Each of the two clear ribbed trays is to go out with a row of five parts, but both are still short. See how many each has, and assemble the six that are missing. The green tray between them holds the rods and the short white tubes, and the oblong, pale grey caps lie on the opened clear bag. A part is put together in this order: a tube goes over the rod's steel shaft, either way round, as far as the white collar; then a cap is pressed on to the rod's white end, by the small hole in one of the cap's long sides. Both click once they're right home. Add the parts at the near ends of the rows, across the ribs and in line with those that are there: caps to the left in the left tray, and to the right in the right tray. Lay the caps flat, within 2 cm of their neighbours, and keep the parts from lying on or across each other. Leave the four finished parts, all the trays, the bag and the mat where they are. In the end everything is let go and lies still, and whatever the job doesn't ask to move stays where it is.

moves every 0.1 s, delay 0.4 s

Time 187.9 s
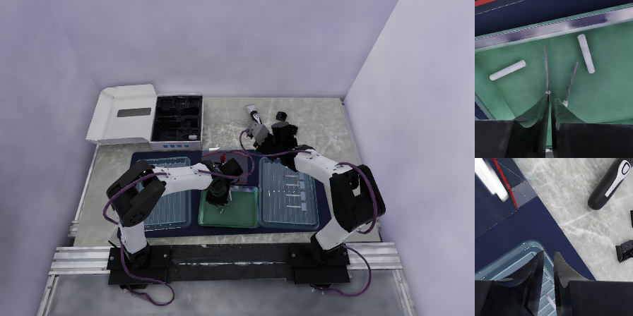C559 R533717394456566561554465577012 L491738344506598520597499476004

L496495499
L497489499
L492475502500498502497
L488462505500496502497
R493499495498497499500 L473451517500489500497
R486500490496495498500 L464443528502483497497
R469501477491488494500 L450444538503476496497
R454500467487483491500 L441450540503473497497
R441502456483478487500 L437462540502472498497
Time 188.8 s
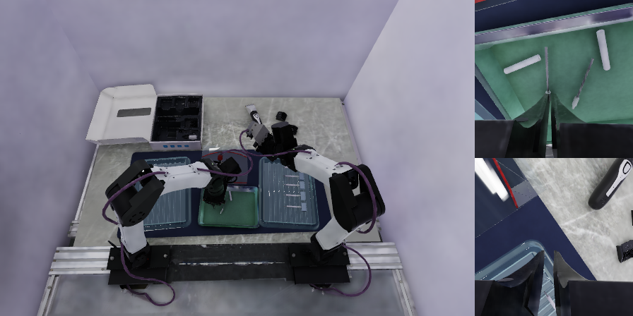C559 R533718394457566561554465577012 L485735345500599517598503480004

R440506448481476484500 L436470540502472498497
R444515443479476480500 L438477541502472498497
R449520440479475478500 L440481542503473498497
R452526440480476477500 L455485536503479498497
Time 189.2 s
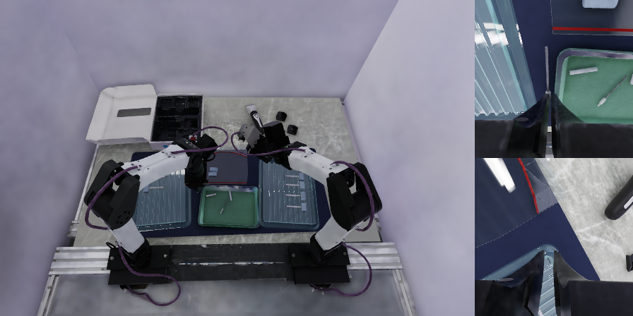C559 R521717388453574549541469586012 L465724358496598518599502510004

R455528441481476476500 L469490528502485498497
R459527444483477476500 L489490516502493498497
R462525447485477476500 L501488510503498498497
R475518456488482480500 L507487508503500498497
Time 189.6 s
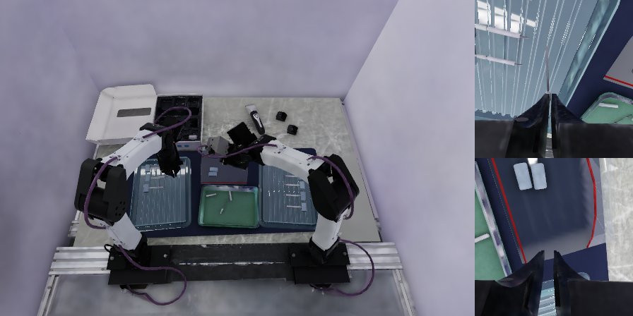C559 R499721373457587522511481598012 L443721370490598516591502542004

R487512465490486483500 L508486508503500498497
R503505477493492488500 L508486508503501498497
R509499487496496492500 L508487508503500498497
R512497492498498494500 L507490506503500498497
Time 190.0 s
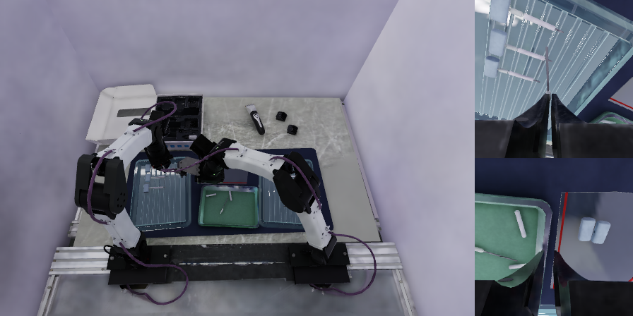C559 R481729359471596501486494599012 L438722372489598514588503548004

R509496494498498496500 L506494502
R507496495499498497500 L505497499
R506496496499498497500 L504497500
R504496496 L503497501
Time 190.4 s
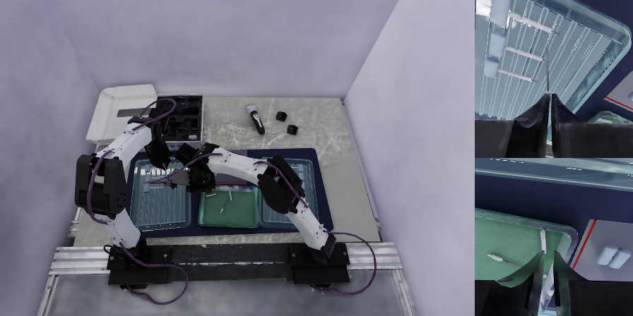C559 R480731354479598496480500598012 L438719374489598517588501548004

R502496498 L502497501
R500497499 L501498501
hold
hold
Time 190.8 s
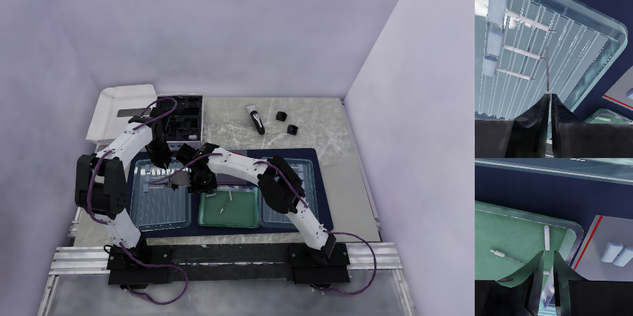C559 R482731353482598494479502598012 L439719373490598516588501547004

hold
hold
R502507499
R504515498
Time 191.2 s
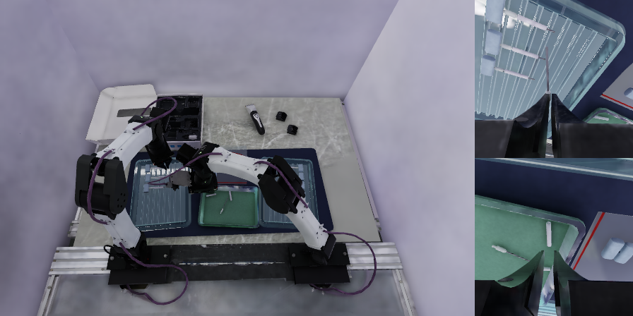C559 R482731353483598494478502598012 L439719373490598516588501548004

R505520498
R506521497
R502516499
R500514500
R500512500
R501512500
R500510500
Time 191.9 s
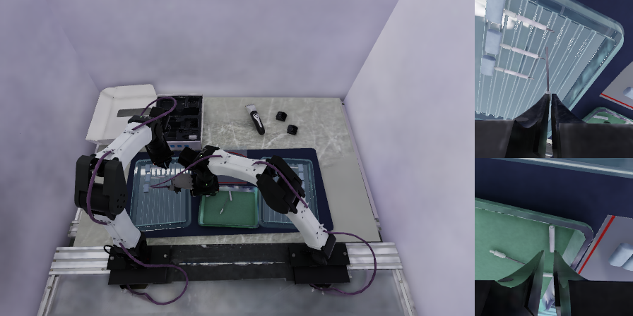C559 R484735352484599493478503598012 L439718373491598517588500548004

R500508500
R501508499
R501508499
R501508499
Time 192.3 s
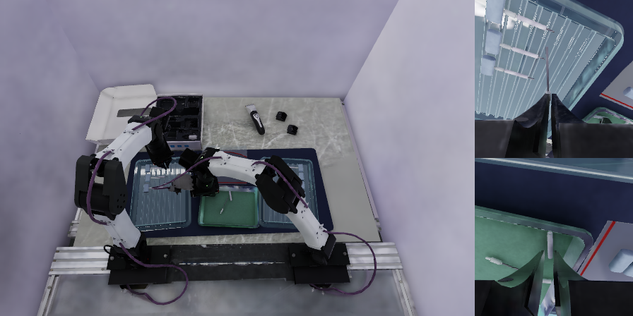C559 R483737353482598494478502598012 L439718373491598517588500548004

R501508499
R502508499
R502508499
R503507498
R502505498
R501503499
hold
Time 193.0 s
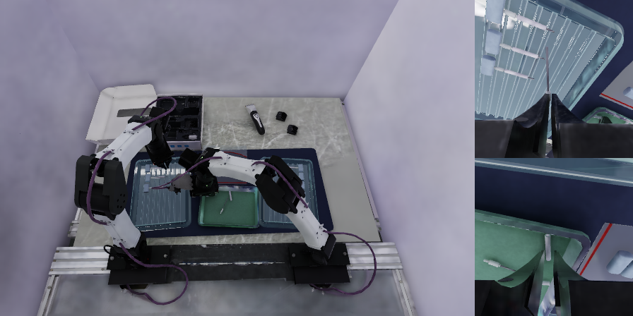C559 R482738353482598495478501598012 L439718373491598517588500548004

hold
hold
R501502499
R501503499
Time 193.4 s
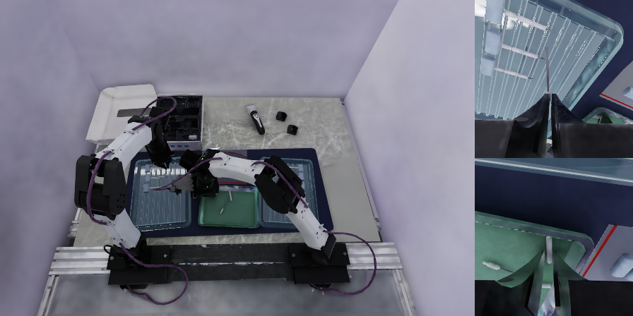C559 R483739353482598495478501598012 L439718374491598517588500548004

R501503500
R501503499
R501503499
R501503499
R501503499
R501503499
R501503499
R501503499
R501503500500501500488
R501502499500501500488
R501503498499500500494
R502502496
R502502496
R502502496
R502503496
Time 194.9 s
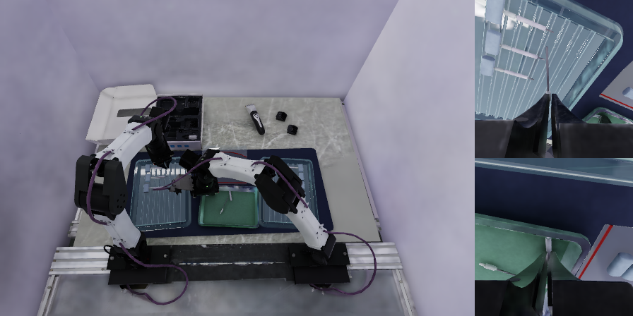C559 R483739354482598496478500598004 L439718374491598517588500548004

R502502497
R502497497
R502491497
R502478498499499502496
R502465499501498504496
R503456507507493515496 L508497495500508500497
R503446514514488525496 L515494491500515500497
R502441524525483536496 L533486480500534500497
R491438538534480546496 L548479470500550499497
R483440545543478549496 L560474460500563499496
R478442548549477549496 L563473454499570500496
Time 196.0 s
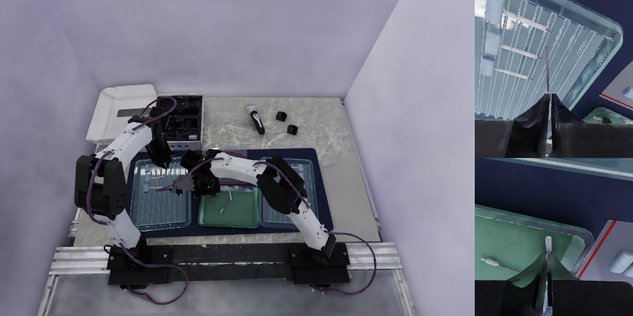C559 R487736352479598497474498597004 L440718373491598518589500545004

R475439550556477546496 L557476459499566501496
R474432550562478545496 L551478467499560502496
R474423549567481542496 L535482483500542501496
R476415547571483541496 L523487493499528500496
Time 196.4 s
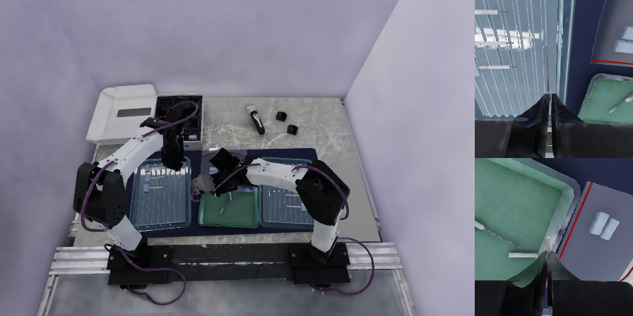C559 R493728359446583515466462586004 L458711366502597524600499493004

R476417536565487536496 L510496497498515501497
R479427523558490530496 L504500498496509501497
R481437510544493523496 L502502497496505501497
R482441501532496519496 L502502498497504501497
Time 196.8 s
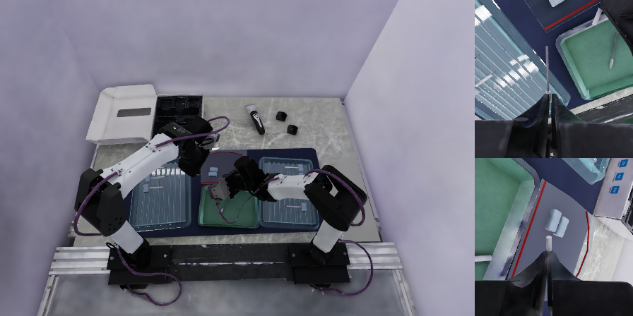C559 R492723369421551534472420553004 L473704358513597523585501447004

R485444500521497515496 L503501498497503500497
R489456499514498512496 L503501498497503500497
R494470501509499508496 L502501499497502500497
R496475502507500507496 L502501499
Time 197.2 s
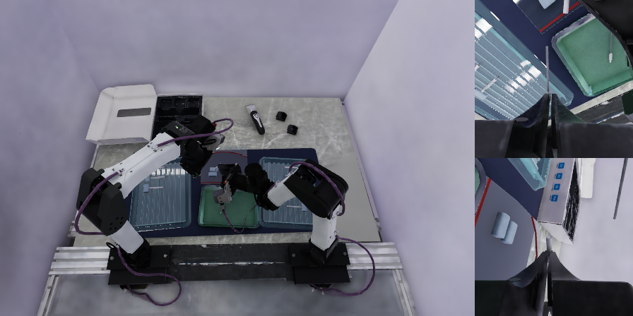C559 R488716374412522541484403518004 L473704358513597521582501443004

R496478502505500506496
R496480502505500505496
R497483502504500505496
R497485501503500504496
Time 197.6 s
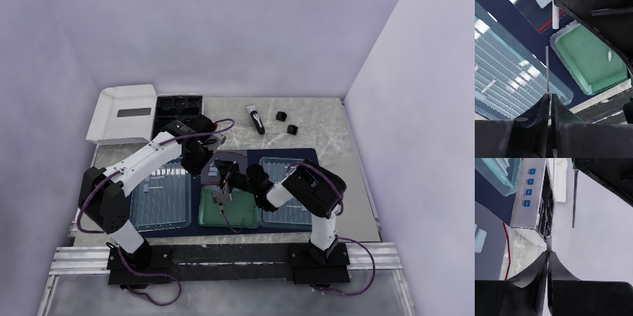C559 R486710374410514541489401509004 L473705358514597519581500441004

R497487502502500503496
R498491501
R498492502
R498493502
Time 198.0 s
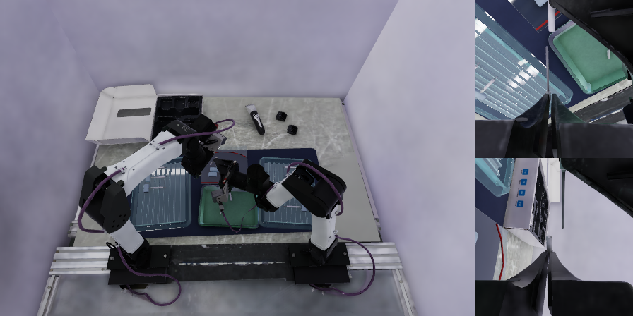C559 R485708374409510541492401507004 L473705358514597518580500441004

R498493502
R499495502
R500498501
hold
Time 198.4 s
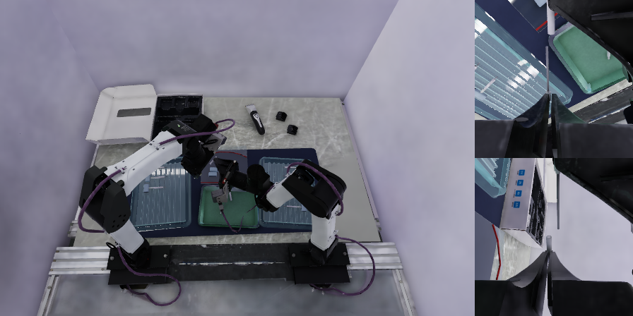C559 R485707374409509541493400506004 L473705358514597518580500441004

R500502500
R500503500
R500503500
R500502500
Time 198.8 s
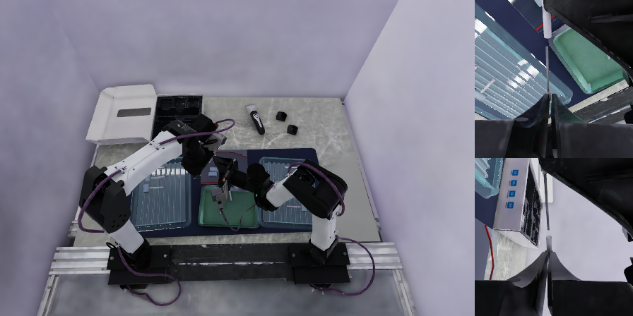C559 R485705374409507541494400505004 L473705358514597518580500441004

R500502500
R500502500
hold
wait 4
R499499500
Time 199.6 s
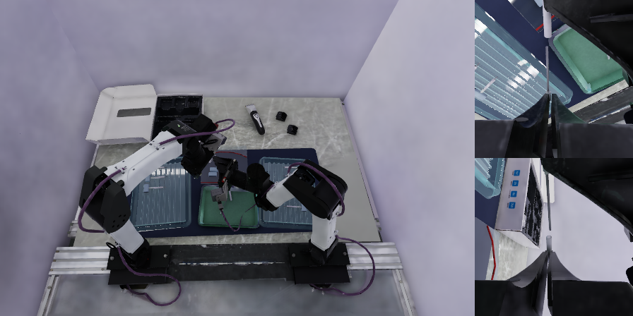C559 R485705374409508541494400506004 L473705358514597518580500441004

R497499499
R497499498
R497500497500499500496
hold
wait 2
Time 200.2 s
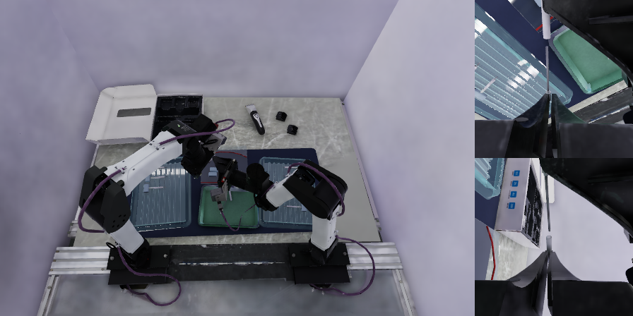C559 R484705374409508541494400506004 L473705358514597518580500441004

hold
L500500500500497500497
R500501500499500500496 L501500499500495499497
R498501498 L501500499500495499497
R496501495499498500496 L501500499500496499497
R494500493
R494500492500498500496
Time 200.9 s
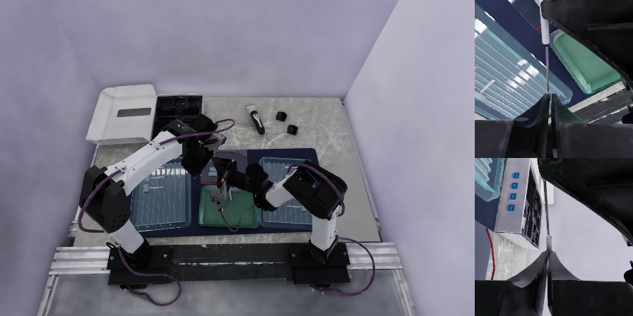C559 R484705373409508541494400506004 L474705358514597518581499442004

R498500497
R502500502500500500496
R504500504
R502500502
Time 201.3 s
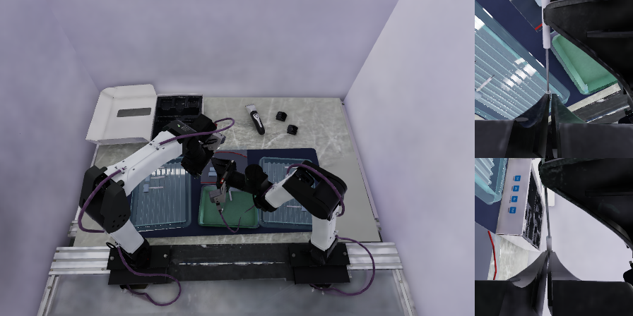C559 R483705372408508539494400506004 L474705358514597518583499444004

R502500502
R502500502
R502500502
R502500502
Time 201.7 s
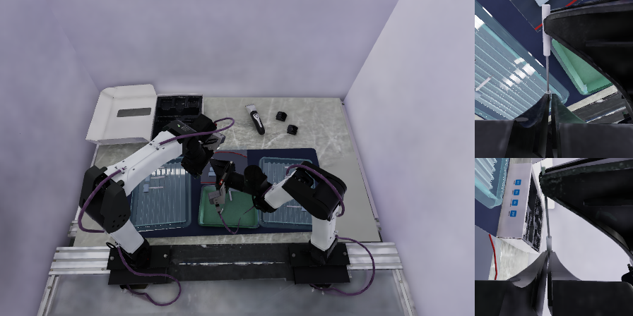C559 R482705371408508539494400506004 L474705358514597518583499445004

R502500502
R502500502
L499500498
L498500498
L499500498
L499500498
L499500498
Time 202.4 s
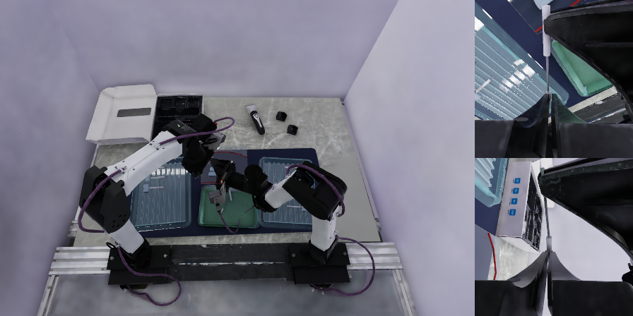C559 R483705372408508539494400506004 L474705358514597519583499445004

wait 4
R499500498 L499500499500502501497
R498500497501500499496 L499500500500504501497
R497500496 L499500500500504501497
R496500495502500499496 L499500501500504501497
R495501492 L499500501500504501497
R492501488 L499500500500503501497
R489501484
R488501483
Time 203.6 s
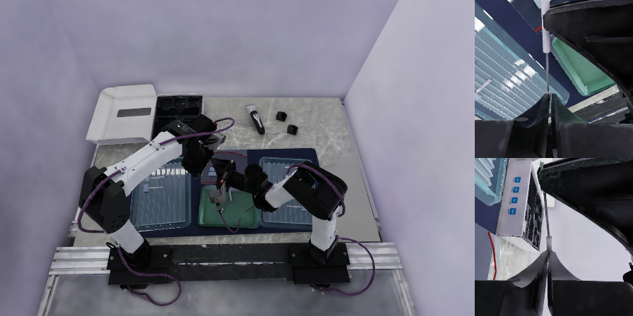C559 R483705372408508539494400506004 L474705358514597519582499443004

R487501481
R487501480 L502499502
R488501481 L503499503
R487501481 L504499504
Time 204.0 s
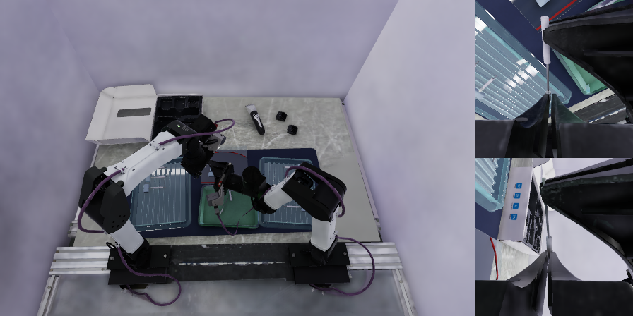C559 R480705368408509538493400506004 L473705358513597518582500442004

R489501483 L504499505
R490501486 L504499505
R493501490 L504499505
R495501493 L504499505
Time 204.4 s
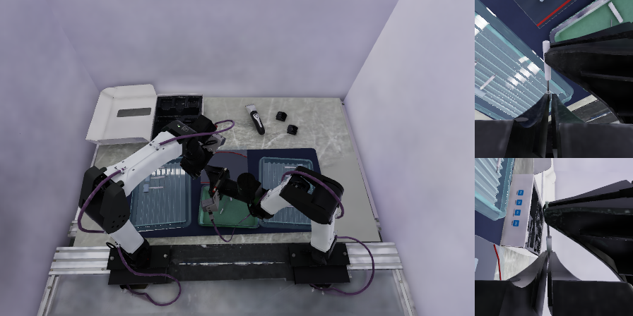C559 R477705364409509540492400506004 L472705357512598517581500441004

R499500499502500500496 L503499504
R502500503503501499496 L503499504
R502500502 L502499503
L502499503
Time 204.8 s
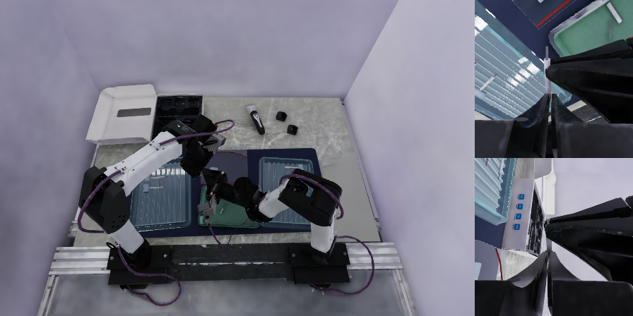C559 R475705362409509541492400505004 L473705357513598517581500441004

L502500502
R499501498
R499501497
R499501498
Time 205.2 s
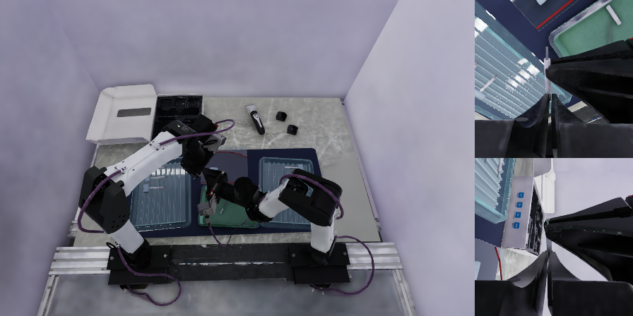C559 R476705362410509542492400505004 L473705358513597518581500441004

R499501498
hold
R500502499
R499502499
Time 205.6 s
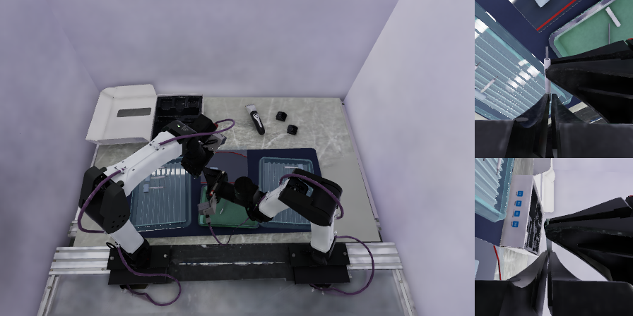C559 R476705363410509542492400504004 L473705358513597519581500441004

R499502499
R499502498
R499502499
R499501499
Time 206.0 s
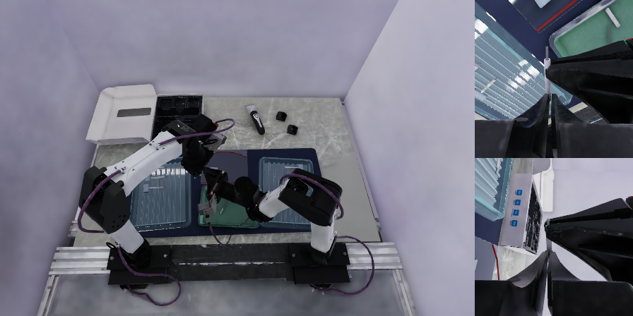C559 R476705363410509542491400503004 L473705358513597519581500441004

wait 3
R502500502 L498500498500500500515
R505500506 L497500496500500500515
R505501506 L497496495500500500513
R505502506 L494494491
R507503508 L492486489
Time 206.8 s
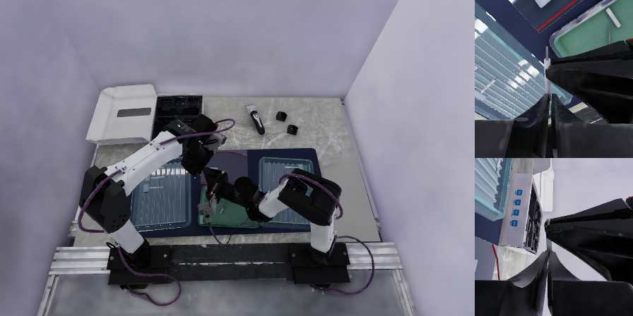C559 R476705363410509542492400503004 L473705358513597519581500441005

R509503511 L491478488
R515503518 L491479488
R520504525499503498496 L489485485497500502500
R529505533499505498496 L488495486495496503500
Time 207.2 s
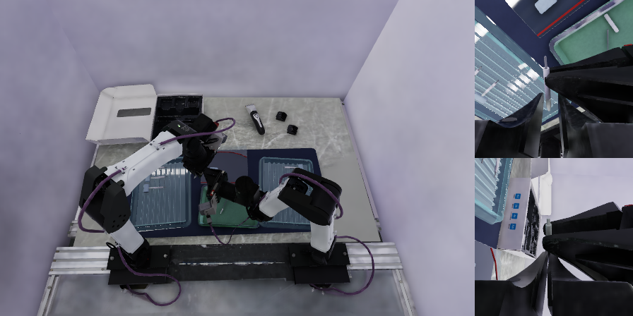C559 R476704362409508540493400502004 L474704359515597521581500441017

R535505537498506499496 L490497490494492504500
R545505542498509499496 L497513502494483503500
R552506545497512499496 L503530514493475504500
R559506548496515500496 L506552525492468505500
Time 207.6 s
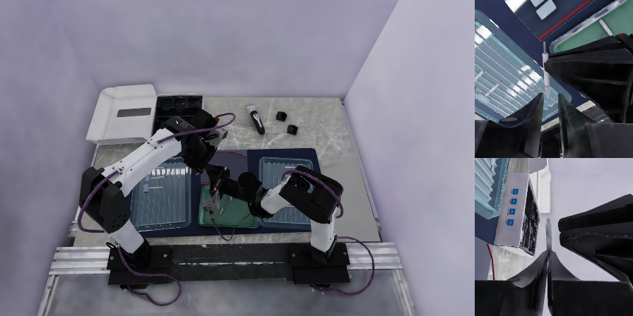C559 R479704368409507541493400502004 L475700361516596523581500441017

R562505549496517501496 L510562533493463505500
R561503547496517501496 L511558537497462504500
R558504545496517502496 L511551540500462503500
R546505535496513502496 L506536533502468502500
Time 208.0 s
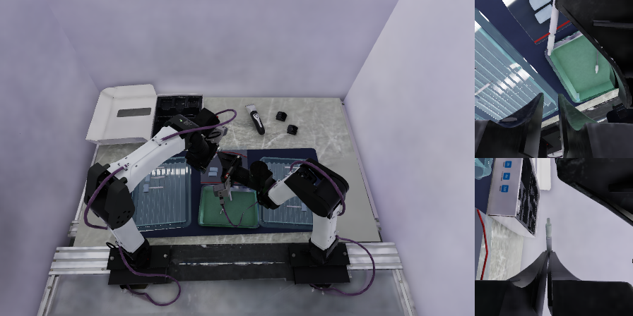C559 R493704383414507550494400503004 L479707364513597519590497455017

R534505527496510502496 L501526525502474502500
R519505516496506501496 L494512513501483503500
R510502510496504501496 L490503507501489504500
R506501508497503502496 L488500502500494504500
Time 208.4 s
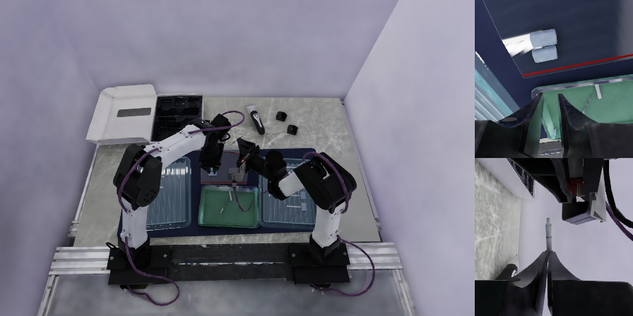C559 R510704397423506564496400504004 L486726375505598518599498486017

R506501508497503501496 L486500499499496505500
R506501508497503501496 L485500498498497505500
R506501508497504501496 L484500497498497505500
R506501507497503501496 L485500496498497505500
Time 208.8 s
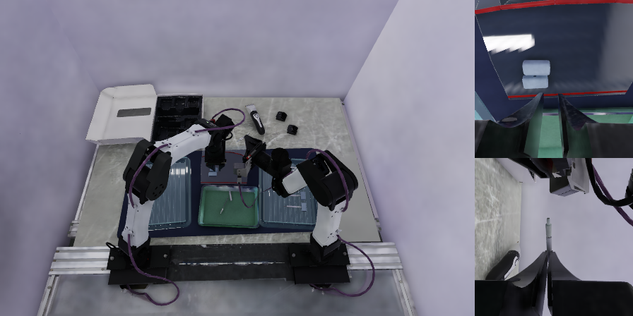C559 R514705399425507566496400505004 L488729379504598521600496498017

R504503505497503501496 L488500495498498505500
R503504503497502500496 L492500494498500503500
R502503502 L496500495
R502502501 L498500496
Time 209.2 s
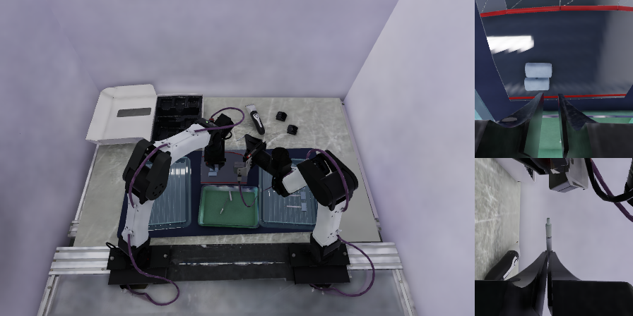C559 R514704400425506566497400506004 L486729380503598522600497501017

L499500497
hold
R501498500
R500498500
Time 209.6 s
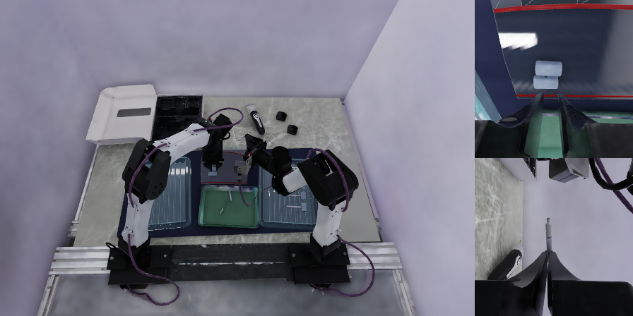C559 R514706401426508566497400509004 L484729379500598520600500502017

R500498500
R500498500
R500498499 L501498500
R500498499 L502497501
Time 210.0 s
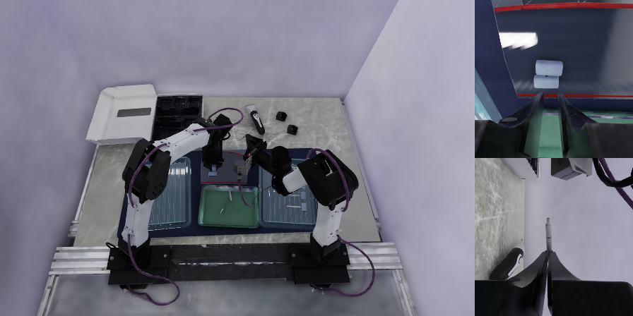C559 R515706401426508567497400509004 L484729378499598520600500502017

R500498499 L502497501
R500498499 L502497501
R500498500 L502497501
R500498499 L502498501
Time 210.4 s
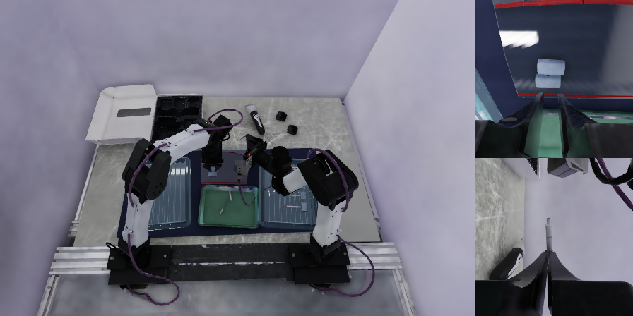C559 R515706401427508567497400509004 L484729378499598519600501501017

R500498500
R500498500
hold
L501503500500500500532
L500505499500500500532
L500509498500500500523
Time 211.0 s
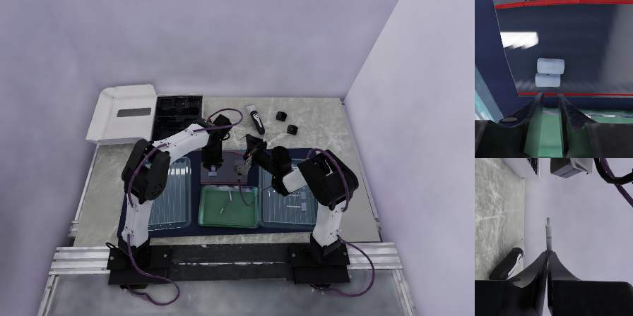C559 R515706401427508567497400509004 L484729378499598520600500501017

L499513496
L500513497
L501512498
L502510500
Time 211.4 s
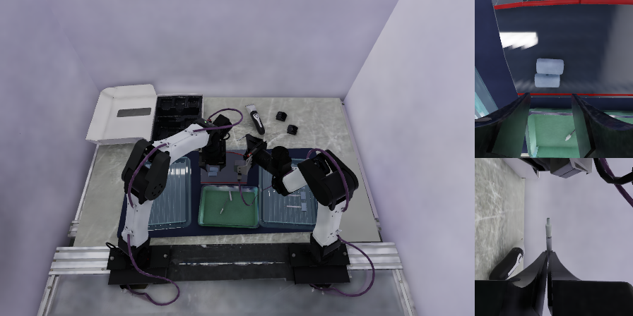C559 R515706401427508567497400509004 L484730378499598520600500501049

L503510501
L503510501
L503510501
L502511501
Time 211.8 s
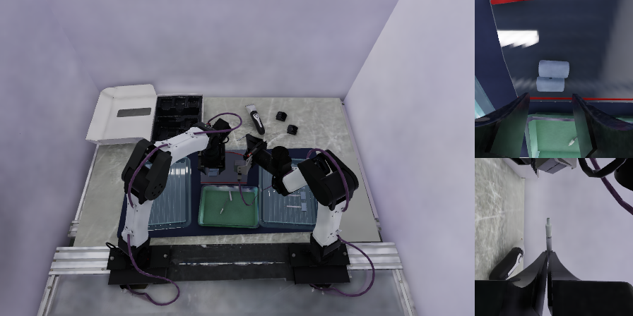C559 R515706401427508567497400509004 L483733376499598519600501501049

L501511500
L501510501
L502509501
L502508500
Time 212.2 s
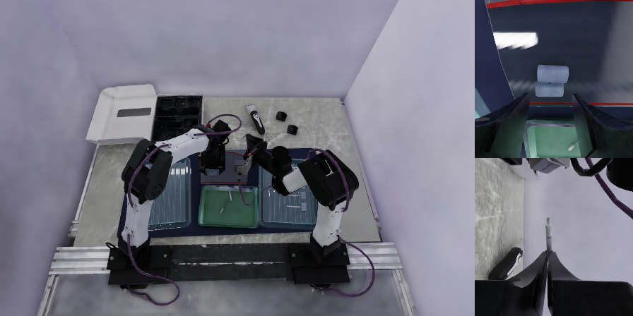C559 R515706401427508567497400509004 L483735377500598520600500501049

L501508500
L501508500
L501508500
L502508499
